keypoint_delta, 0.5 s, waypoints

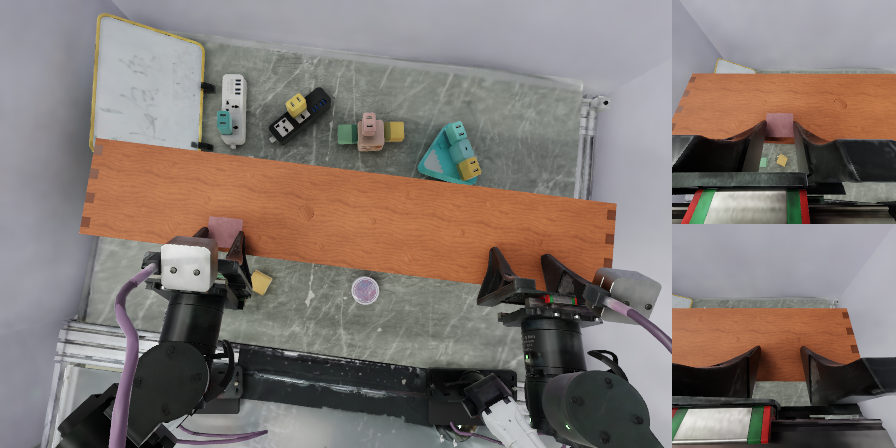R 244 466 -10, 10 34 93, 99 0 -11, 66. L -144 465 16, 6 36 93, 100 5 -9, 44. Camera 853, 1 100 7, 100 -1 0

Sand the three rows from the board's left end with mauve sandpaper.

R502517495499528490508516492 L443525504472538486504528485
